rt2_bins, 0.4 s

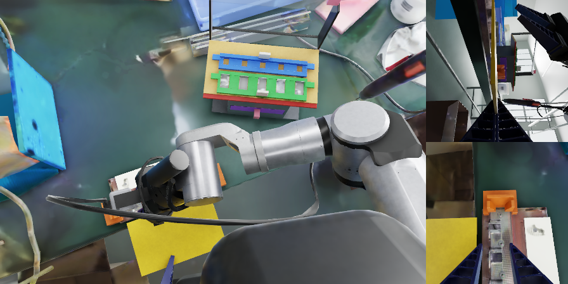R 241 197 71, -10 59 -80, 99 17 0, 34. L 104 143 22, 94 -33 0, 0 0 100, 3. Camera 152 36 919, 24 -4 -97, -15 -99 0

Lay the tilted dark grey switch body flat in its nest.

0 126 135 119 128 128 128 170 128 128 128 128 128 128 255
